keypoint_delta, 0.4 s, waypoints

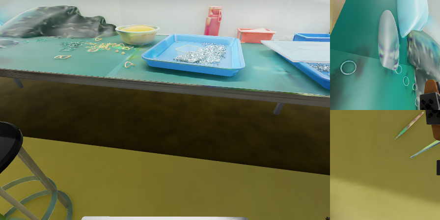R 771 919 164, -17 97 -17, -72 0 70, 12, tips -96 -83 140, -80 -92 139, -56 -107 136, -38 -90 41, -19 -109 33. L -651 -8 700, -5 81 58, -60 -49 63, 48, tips -95 74 149, -101 123 152, -77 141 150, -38 91 41, -19 109 34. Base. Camera 983, 0 59 81, 100 0 0

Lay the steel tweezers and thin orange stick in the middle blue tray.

R500500500497500503503500497t499500501i500500500m500501500r500500501l500500500 L500500500503502497497498503t499500500i500500500m500500500r500500501l500500500 B500500521
